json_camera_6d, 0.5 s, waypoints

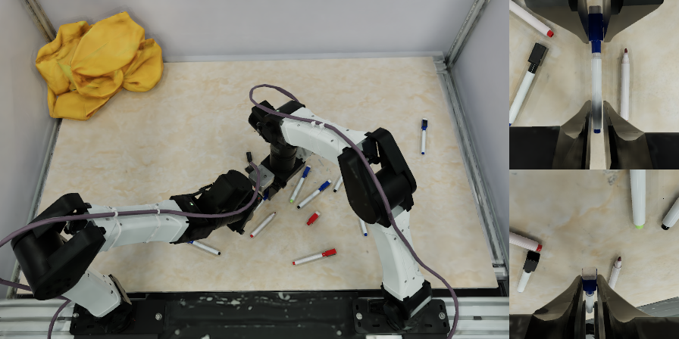R 37 55 1028, -1 55 84, 74 57 -36, 12. L -15 102 998, 50 -10 86, 73 59 -35, 8. Camera 975, -3 -48 -87
{"right": {"position": [0.037, 0.055, 1.028], "rotation": [0.674, -0.615, 0.410, 0.739, 0.569, -0.361], "gripper": 0.012}, "left": {"position": [-0.015, 0.102, 0.998], "rotation": [0.473, -0.803, -0.363, 0.727, 0.588, -0.354], "gripper": 0.008}}

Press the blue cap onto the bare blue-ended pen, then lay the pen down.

{"right": {"position": [0.022, 0.073, 1.016], "rotation": [0.656, -0.592, 0.469, 0.753, 0.554, -0.355], "gripper": 0.000}, "left": {"position": [0.001, 0.078, 0.987], "rotation": [0.414, -0.801, -0.432, 0.733, 0.575, -0.363], "gripper": 0.000}}
